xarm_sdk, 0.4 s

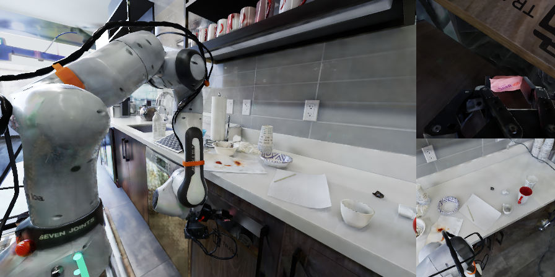R 516 20 -213, 85 -24 -47, -7 83 -55, 48. Camera 17 -424 289, 63 75 -21, 77 -64 3
arm.set_servo_cartesian([516.0, 20.4, -213.3, -130.5, 43.8, -136.4])
arm.set_gripper_position(469)

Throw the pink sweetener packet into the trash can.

arm.set_servo_cartesian([546.9, 28.3, -216.5, -124.0, 45.2, -132.6])
arm.set_gripper_position(85)
